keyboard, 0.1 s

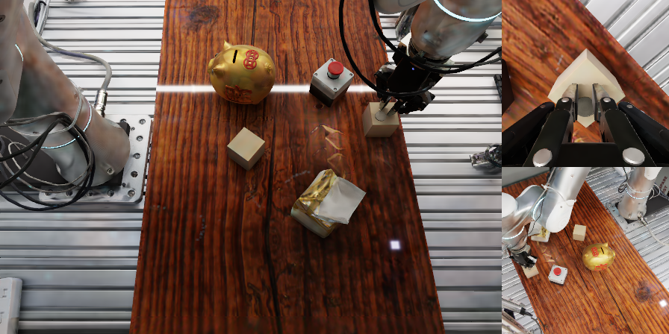R 301 652 402, 3 100 3, 70 0 -71, 12. Camera 725, -1 93 37, 100 1 0

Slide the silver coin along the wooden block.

> s1
